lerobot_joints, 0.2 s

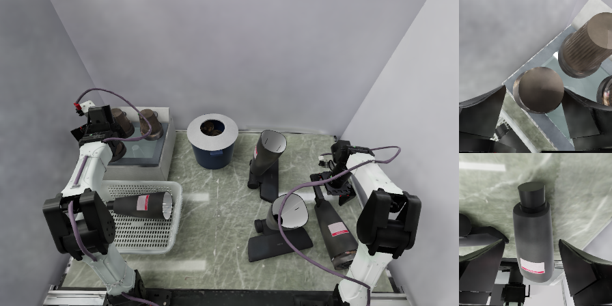R joints -5 117 96 -70 0 -12, 350 -341 90, -1 1 -100, 13 -99 -1, 85. L joints 17 106 95 -24 -30 -18, 470 524 236, 54 68 -50, 77 -63 -1, 87. Camera -60 33 867, 63 2 -78, 6 -100 2
{"right_j1.pos": -4.8, "right_j2.pos": 116.9, "right_j3.pos": 95.6, "right_j4.pos": -69.5, "right_j5.pos": -0.4, "right_j6.pos": -12.2, "right_grip.pos": 98, "left_j1.pos": 16.7, "left_j2.pos": 105.9, "left_j3.pos": 94.8, "left_j4.pos": -23.6, "left_j5.pos": -29.8, "left_j6.pos": -17.8, "left_grip.pos": 100}

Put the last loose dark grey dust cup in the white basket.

{"right_j1.pos": -4.8, "right_j2.pos": 116.9, "right_j3.pos": 95.6, "right_j4.pos": -69.5, "right_j5.pos": -0.4, "right_j6.pos": -12.2, "right_grip.pos": 100, "left_j1.pos": 16.7, "left_j2.pos": 105.8, "left_j3.pos": 94.4, "left_j4.pos": -22.5, "left_j5.pos": -29.7, "left_j6.pos": -17.5, "left_grip.pos": 100}
